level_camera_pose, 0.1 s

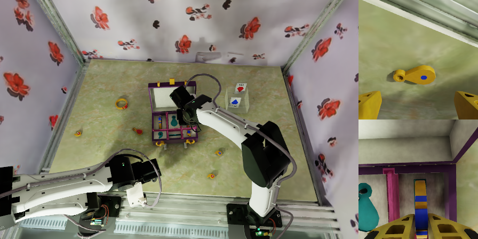R 48 715 381, -2 93 37, 100 -1 6, 10. L -164 733 139, -9 97 22, -94 -1 -33, 70. Camera 784, 1 88 47, 100 -1 0
R512679345498593537600499506010 L459683285491597522406499467070

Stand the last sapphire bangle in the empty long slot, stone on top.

R512679345498593537600499506006
